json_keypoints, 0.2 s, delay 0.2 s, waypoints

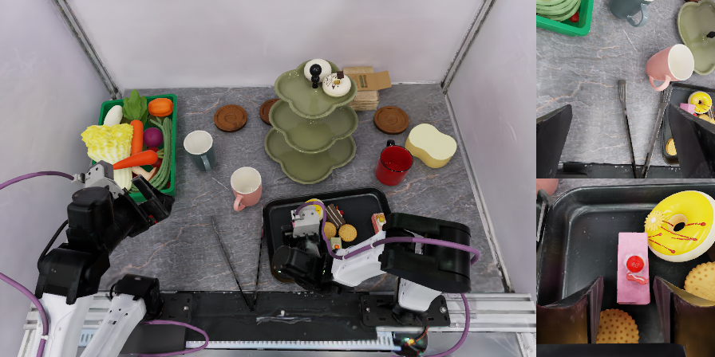R 195 -61 29, 90 14 -41, 16 -99 1, 49. L 176 267 230, 83 -8 -55, 22 -87 45, 92. Camera -167 -26 940, 50 5 -86, 2 -100 -5
{"right": {"points": [86.6, -77.6, 78.8, 189.2, -26.9, 28.9, 200.0, -95.4, 29.5]}, "left": {"points": [75.9, 276.4, 296.6, 187.8, 218.8, 255.5, 163.4, 315.9, 205.4]}}

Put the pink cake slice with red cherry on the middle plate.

{"right": {"points": [86.8, -78.2, 79.4, 192.6, -47.0, 30.1, 197.1, -76.1, 30.1]}, "left": {"points": [75.9, 276.5, 296.8, 187.9, 218.9, 255.7, 163.5, 316.1, 205.7]}}
